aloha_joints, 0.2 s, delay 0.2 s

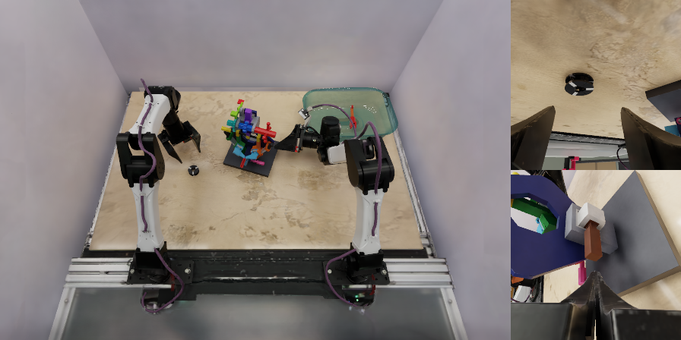R joints 8 129 68 44 -65 39, 439 -73 71, 26 96 -13, 52 -25 -82, 0. L joints -1 136 123 -84 8 -36, 402 254 66, -14 -14 -98, 57 -82 3, 71. Camera -155 12 954, 48 0 -87, 0 -100 0
[-0.024, 2.373, 2.138, -1.460, 0.134, -0.620, 0.83, 0.146, 2.250, 1.180, 0.767, -1.136, 0.674, 0.00]

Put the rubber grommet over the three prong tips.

[-0.020, 2.361, 2.102, -1.512, 0.142, -0.606, 0.83, 0.146, 2.250, 1.180, 0.767, -1.136, 0.674, 0.00]
